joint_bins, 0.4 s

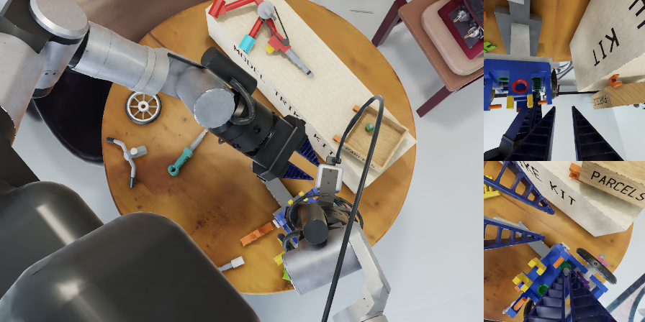R joints -43 -35 70 -94 -31 57 -55, 339 -59 149, 31 25 -92, 63 -78 0, 8. L joints -43 42 -74 -78 112 13 -13, 372 2 183, 27 -69 -67, 96 26 12, 25. Camera 166 -33 1312, 11 12 -99, 74 -67 0

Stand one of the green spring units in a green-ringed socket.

129 131 129 136 129 123 126 0 128 128 128 128 128 128 128 60
